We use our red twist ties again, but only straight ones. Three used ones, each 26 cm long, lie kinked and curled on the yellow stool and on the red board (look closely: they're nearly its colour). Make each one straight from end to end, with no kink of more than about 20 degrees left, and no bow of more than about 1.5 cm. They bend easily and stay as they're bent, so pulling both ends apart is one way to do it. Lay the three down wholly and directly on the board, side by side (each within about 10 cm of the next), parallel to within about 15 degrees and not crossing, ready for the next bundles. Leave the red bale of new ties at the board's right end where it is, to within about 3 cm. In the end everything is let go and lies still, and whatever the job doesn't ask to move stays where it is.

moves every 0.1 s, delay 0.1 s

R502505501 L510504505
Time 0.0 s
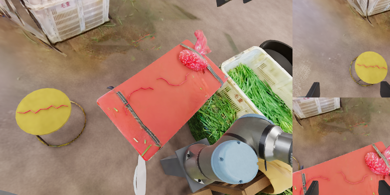C565 R564562345480586546592501539087 L367565268482588544592499539088

R503509502 L519508509
R506518505500495497500 L537516518500496497500
R507523506499490493500 L547521523499491494500
R509529508499485490500 L558526528499487491500
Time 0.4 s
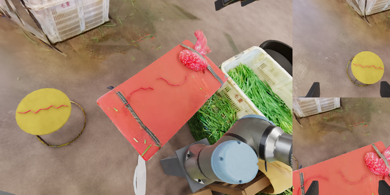C565 R565566346480587546591499542087 L376569272483589543591497542088

R509530508499483490500 L560527529498486491500
R510531508499482490500 L562529530498486491500
R510531507498482490500 L561528530498486491500
R510531507498482490492 L561529529498486491500
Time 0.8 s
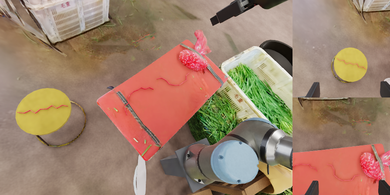C565 R569576349482590540579488560087 L398578283486591539581488557088

R510531508498482490492 L562528530498485491500
R509531508498482491486 L562529530497485491494
R509532508498482491493 L562529530497485491494
R510532508498482492487 L561528530497485492491
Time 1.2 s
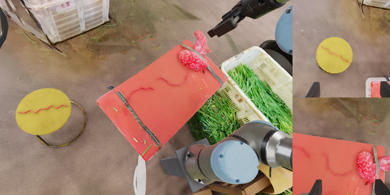C565 R572588352485593534561481577076 L421589294490594533568482571085

R510532508498482492492 L562528530498485493500
R510532508497481492485 L561528530497485493493
R509532507497481492492 L561528530497485492500
R510532508497481492485 L561528531497485492493
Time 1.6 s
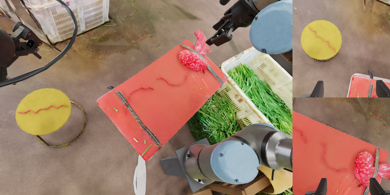C565 R576599355487595528539479589062 L443600304493596528551479583076

R510532507498482493493 L562528530497485493500
R510532508497481493486 L562529530497485493494
R510532507497481494492 L561529530496485493500
R510533508496481494487 L561530530496485493495
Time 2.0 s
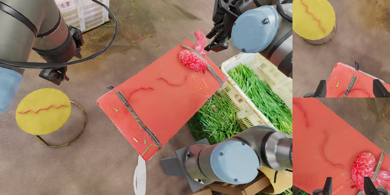C565 R580612358491597521511480597044 L468612317498597523529479593068

R510533507497481494494 L561529530496485494500
R509533508497481494490 L561530530496484494500
R510533507497481494495 L562530530496484494500
R510534508496481495493 L562531530496485494500
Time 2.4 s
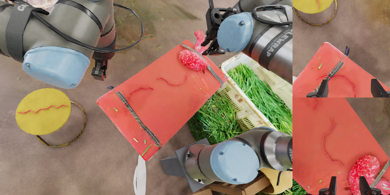C565 R583622360493598516489483598036 L488621326501598518511482598066

R511534507496481495500 L562531530496485495500
R510534508496481496500 L561531530495485495500
R510534507496481496500 L561532529495484495500
R510535507496481496500 L560533528495485495500
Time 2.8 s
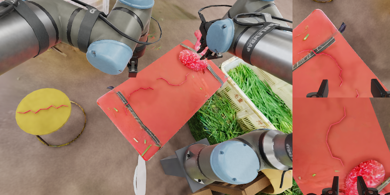C565 R586634363495599510465489593031 L510632337505599513491487599066

R510536507496481496500 L560533529495485496500
R510537507495481497500 L559534528494485496500
R510537507495481497500 L560535529494485496500
R509536507496483498500 L555535526495486496500
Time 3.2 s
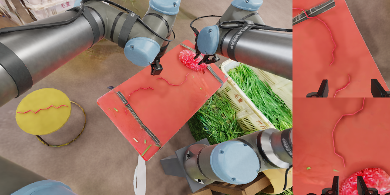C565 R590648366498600504443496582031 L532644348508599508472495596066

R508535507497486498500 L550535523496488497500
R506530505498492499500 L534530516498493498500
R504525502499497499500 L523525510
R502513501 L509514504
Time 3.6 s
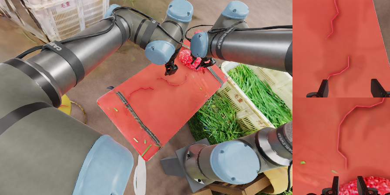C565 R592659368500600500431500572031 L548656355511599505459500591066

R502506500 L505505502
hold
hold
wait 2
R500509501 L499511501500500501464
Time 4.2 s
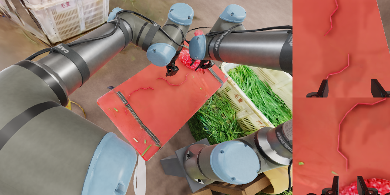C565 R593662368500600500431500572031 L550658356511599505459500591066

R499518501 L497521502499500501464
R499530501 L496535503499500501466
R499536501 L496542502499500500484
R499533500 L497540501
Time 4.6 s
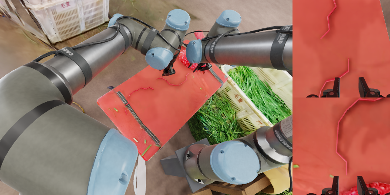C565 R593671369500600500431500572031 L549668357510599504459500591030

R499527500 L498532500
R500518499 L499522500
R500514499 L499517500
R500509499 L499512500
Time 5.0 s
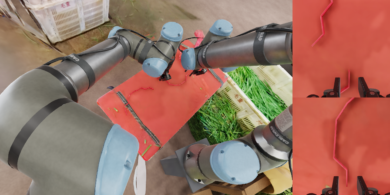C565 R593678369500600500431500572031 L549677357511599504459501591030

R500507500 L499510500
R500504500 L499505500
R500502499 L499503500
hold
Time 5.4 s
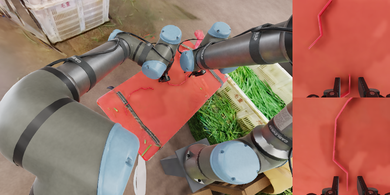C565 R593680369500600500431500572031 L549680357510599504459501591030

hold
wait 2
R500500500500499500469 L500500501500499500470
R500500500500499500469 L500500500500499500470
R500500500500499501470 L500500500500499500471
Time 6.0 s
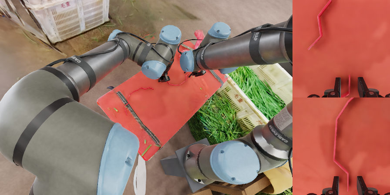C565 R593680369500600500431500572022 L549680357510599504459501591020

R500500500500500501486 L500500500500500500489
hold
hold
R500494499 L499493499
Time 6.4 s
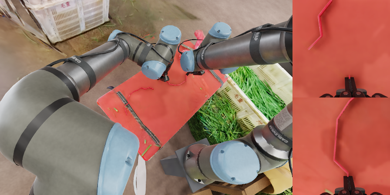C565 R593680369500600500431500572001 L549680357510599504459501591001

R501488498 L498487498
R502486493500502500499 L492485489501500500499
R503488488500505500499 L487487481
R501490478500510500499 L483489467501501500499
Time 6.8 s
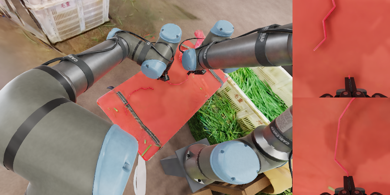C565 R593677367500600500432500573001 L547677354510599504459501591001

R499489472500513500499 L483488461
R495491467500515500499 L483490453501502499499
R494492466500515500499 L485491452
R493494468500513500499 L488493456
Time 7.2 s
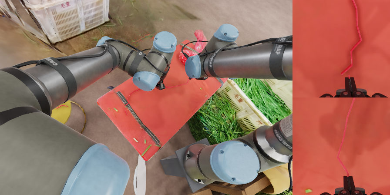C565 R592674355500600499446500584001 L540673337511599505460500592001

R494494472501512500499 L490493462500501500499
R494496477500509500499 L492495468
R495497481500507500499 L492496471
R495498483500505500499 L493497475
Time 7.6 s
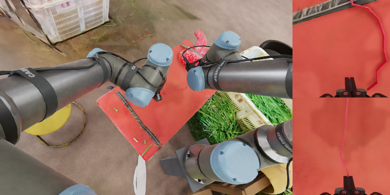C565 R590672347500600500457500590001 L536672326511599504461500592001

R495498482501504501499 L493497475
R496498485 L494498478
R497499488500500500499 L495498481500499500499
R499499494 L497499489
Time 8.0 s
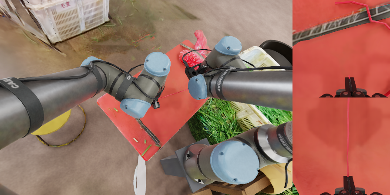C565 R589672340499600500460500592001 L534671318511599505461500592001

R501499497 L498500494
R503499500
R502500500
R502500501
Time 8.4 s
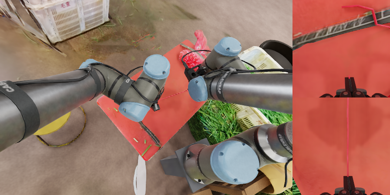C565 R588672339499600499460500592001 L534671316511599505461500592001

R502500501 L498500499
R502499501 L498500499
R502499501 L498500499
R502499501 L498500499
R502499501
R502499501
R502499501 L498500499
R502500501 L498500499
R502509501 L498510499
R501519501 L498519499
R502522500 L498524499
R502519500 L498521499
R501511501 L499514499
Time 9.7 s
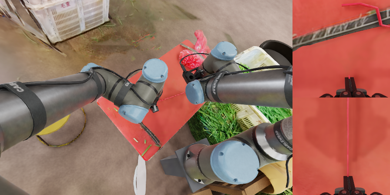C565 R588678339499600500460500592001 L534676316512599505461500592001

R501507500 L499509499
R501501500500500500529 L499504499500500501529
R501500500500500500529 L499502499500500501529
R501499501500500500528 L499501499500500500528
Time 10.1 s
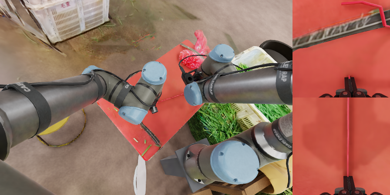C565 R588680339500600499460500592007 L534679316511599505461500592009

R500499501501500500516 L500501499500500500514
hold
hold
hold
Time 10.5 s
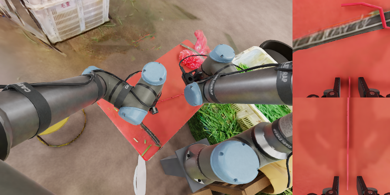C565 R588680339500600500460500592030 L533679316511599505461499592030

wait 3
R496488500 L499488499
R493476500 L497475498
R474461501500510500500 L488460494501515502500
R459457501500520500500 L479455491502530504500
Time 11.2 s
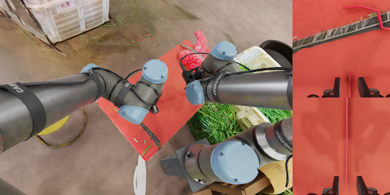C565 R586673339500600500462500593030 L532672315510599505464499593030

R442461501500529500500 L470460488502543505500
R439469500500531500500 L468468487502546505500
R435479500500532500500 L466479486501548505500
R436484500500532500500 L467484485501548506500
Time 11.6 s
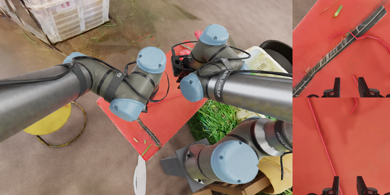C565 R567661339500600500495500600030 L523661311506600502513497599030

R439493500500530501500 L468492486500545505500
R443499499499529500500 L470497487500544504500
R457507499499520500500 L477506491499531503500
R470512500500512500500 L485511494499519502500
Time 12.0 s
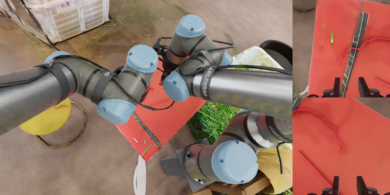C565 R545659339500600500532500595030 L512659306501600500565499576030

R487510500500504500500 L493509497500506501500
R495505500 L496504499500503500500
hold
hold
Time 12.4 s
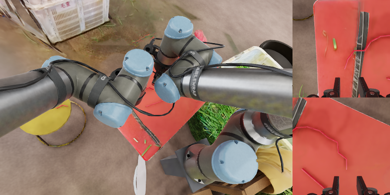C565 R540661339500600500539500592030 L509662304500600499573500569030

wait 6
R499506500 L499505500500506500500
R499511500 L498511501500512500500
R499523500 L497523501500520500500
R499530500500501500500 L496532501500524500500
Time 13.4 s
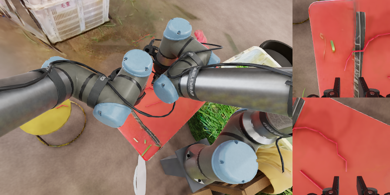C565 R540664340500600500539500592030 L509663305500600500579500561030

R500534500 L497535500500518501500
R500531500 L498532499500509501500
R501524499 L499525499
R501519499 L500520498
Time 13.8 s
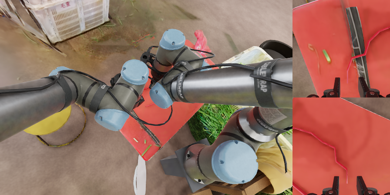C565 R539675340500600500539500592030 L508674305500600500589500545030

R501512499 L500513499
R501509499 L500511498
R501504499 L500506498
R501503499 L500504498
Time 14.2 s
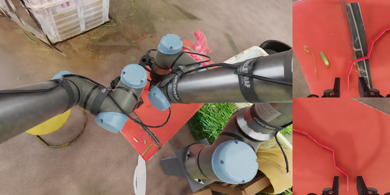C565 R539679340500600500539500592030 L508678305500600500589500545030

L500502499
L500502499
L500502499
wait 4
R500500500500500500470 L500501500500500500470
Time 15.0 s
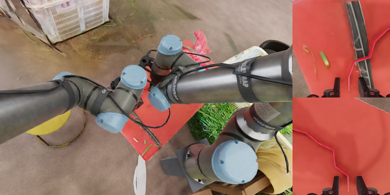C565 R539680340500600500539500592030 L508679305500600500589500545030

R500500500500500500470 L500501500500500500470
R500500500500500500471 L500501500500500500471
R500500500500500500487 L500500500500500500489
hold
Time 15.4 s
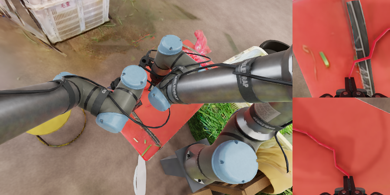C565 R539680340500600500539500592002 L508679305500600500589500545001

hold
R502494500 L500494500
R503488501 L500489500500501499499
R512486505501496500498 L502486501500509499499
R518488509501492500498 L504488503500516499499
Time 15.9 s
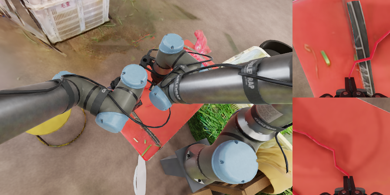C565 R541677340500600500539500592002 L508677305500600500591500542001

R526491512501486500498 L507491507500525500499
R528492511500484500498 L509491510500530500499
R529493511500481500498 L511493512500534500499
R529494510500480500498 L512495513500535500499
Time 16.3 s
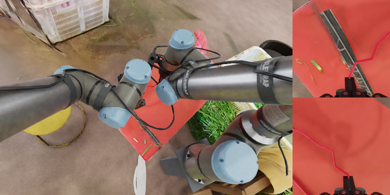C565 R550674343500600500523500597002 L510674307500600500599500513001

R529495509501479500498 L513496514500535500499
R528495508501480500498 L513496515500535500499
R529495507500480500498 L513496515500535500499
R529495507500480499498 L514497515500535500499
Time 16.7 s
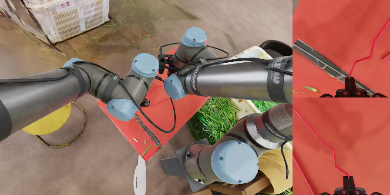C565 R561673346500600500494500600002 L516672313500600500593500463001

R528496507500481500498 L514497515500534500499
R527496507501482500498 L514498515500533500499
R524497505500486500498 L512498514500528500499
R521497505500488500498 L511498513500523500499
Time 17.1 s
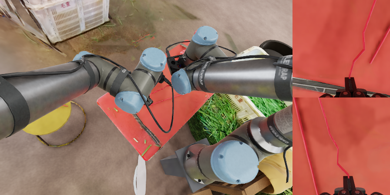C565 R570672348500600500474500596002 L520671318500600500573500432001

R518498504500491500498 L509498511500519500499
R518498505501491500498 L509499511500518500499
R518498504501493500498 L510500511500518500499
R521498504500494500498 L511499513500518500499
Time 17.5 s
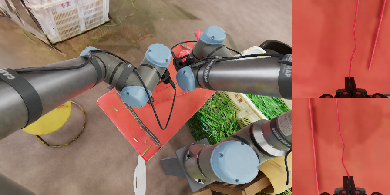C565 R577671350500600500462500592002 L524671322500600500554500416001

R520498504500498500498 L510499512500513500499
R518499505500501500498 L508500511500508500499
R511500503 L504501506500503500499
R506499502 L501501502
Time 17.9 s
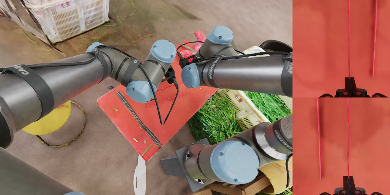C565 R583671351500600500460500592002 L528670326501600500540500408001

R502499502 L498501499
R502499502 L498501499
R502499502 L498501499
R501499501 L497501499
R501499501 L497501499
R501499501 L497501499
R502499501 L498501500
R502499501 L498501500
R502499501 L498501500
R502499501 L497500499
R502499501 L498500499
R502509501 L498511499
R502519502 L498520500
R502524501 L498525500
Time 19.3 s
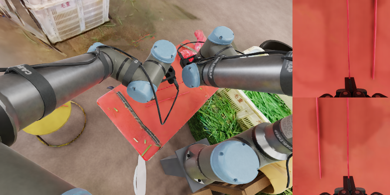C565 R584673351499600500460500592002 L528672327501600500540500408001

R502520501 L497521499
R502512500 L498513499
R501506500 L498508500
R501501500500500499528 L498504500499500501529
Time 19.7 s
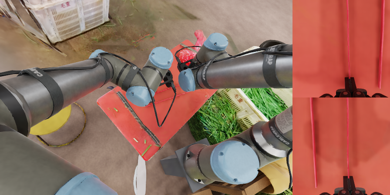C565 R584679351499600500460500592002 L528679327501600500540500408001

R501500500500500499528 L498502500499500501529
R502500500500500499528 L499500500499500501528
R500500501501500500516 L500499500500500500515
hold
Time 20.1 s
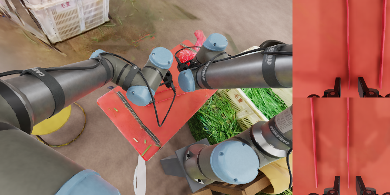C565 R584679351500600500460500592028 L528679326500600499540499408030

hold
hold
hold
hold
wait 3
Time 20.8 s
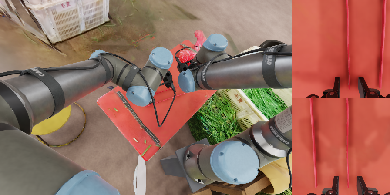C565 R584679351500600501460499592030 L528679326500600500539500408030

hold
R495490499 L495491500
R490481498 L490481499
R469472494500501500500 L470474496500501500500
R453472492500502500500 L455474493500502500500
R436476488500503500500 L439478492500504500500
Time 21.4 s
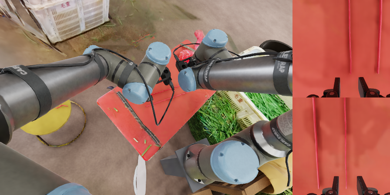C565 R578673349500600500461500592030 L522672326500600500539500408030

R433481488500504500500 L436482492500504500500
R428486486500504501500 L432488491500505500500
R427488486500504501500 L432490491500504500500
R427492485500504501500 L431494491500505500500
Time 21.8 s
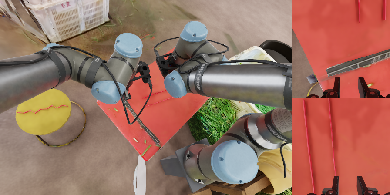C565 R553666345500600500465500594030 L498666323500600500534500406030

R427494486500504500500 L431496491500504500500
R427497485500504500500 L431498490500505500500
R426498485500504500500 L431499490500505500500
R428501485499504500500 L432501490500505500500
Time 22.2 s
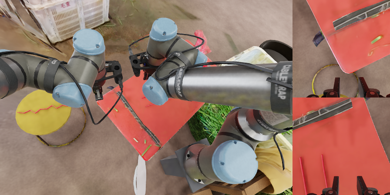C565 R526664339500600500470500595030 L473664319500600500528499404030

R428502485499504500500 L432503491500504500500
R427504485499504500500 L431505490500504500500
R427504484500504500500 L431505491500505500500
R428507485500504500500 L432507490500505500500
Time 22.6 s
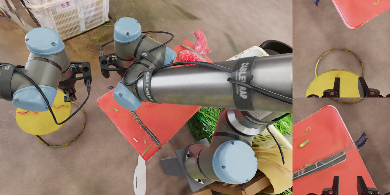C565 R500665334500600500475500597030 L448665316500600500523500403030

R428508485500504500500 L432509490500505500500
R428511485500503500500 L432512490500504500500
R428512485500503500500 L432513490500504500500
R429515485500504500500 L433516490500504500500
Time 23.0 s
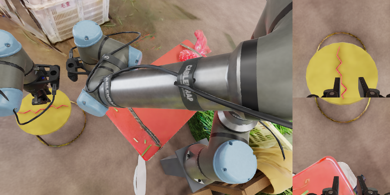C565 R473668329500600500479500598030 L423668313500600500517500401030

R430518485499504500500 L434520490500505500500
R432523485499504500500 L436526490500505500500
R433528486499503500500 L437530490500505500500
R443535488500503500500 L446537491499503500500
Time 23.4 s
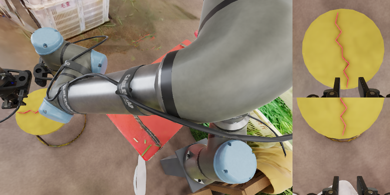C565 R448675323500600500484500599030 L399675310500600501511500401030

R451539489 L454541492499502500500
R471536493 L473538495
R484530497 L485531497
R497516500 L497517499
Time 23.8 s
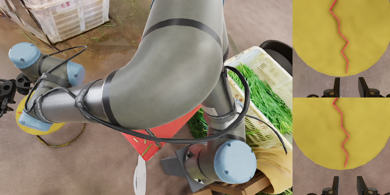C565 R432688320500600500486500599030 L384688307500600500508500400030

R498507500 L499508499
hold
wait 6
R500505500500507500500 L499505499500503500500
R500510500500512500500 L498510499500506500500
